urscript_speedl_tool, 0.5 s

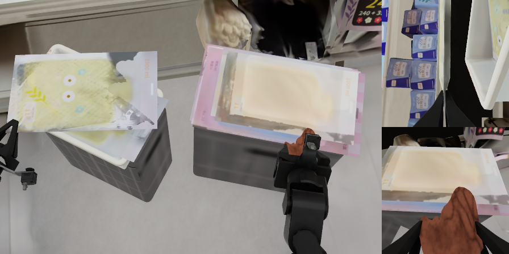R 230 950 320, 12 56 82, 99 -1 -14, 56. L -382 945 377, 39 -2 92, 2 100 2, 1. Camera 1542, 0 93 37, 100 0 0

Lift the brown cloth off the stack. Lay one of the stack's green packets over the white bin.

speedl(in_tool([-0.038, 0.011, -0.020, 0.00, 0.02, -0.01]), a=5) # right
rq_move(128) # right
speedl(in_tool([-0.008, 0.066, -0.004, 0.00, 0.00, 0.01]), a=5) # left
rq_move(255) # left
